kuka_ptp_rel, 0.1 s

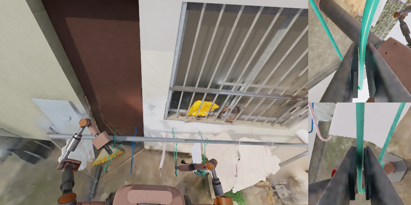R joints 106 -60 -92 -113 75 95 14, 325 -229 1319, 17 70 -70, 32 -71 -63, 7. L joints -134 -57 115 -95 -117 116 -60, 357 300 1508, -57 -63 -52, 18 -72 68, 7. Camera -49 -1 2470, 71 -2 -71, 1 -100 4

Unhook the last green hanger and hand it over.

R: GRIP(0.0)
L: PTP_REL {A1 0.23, A2 -0.01, A3 -0.05, A4 -0.08, A5 0.37, A6 -0.03, A7 0.26}
L: GRIP(0.0)
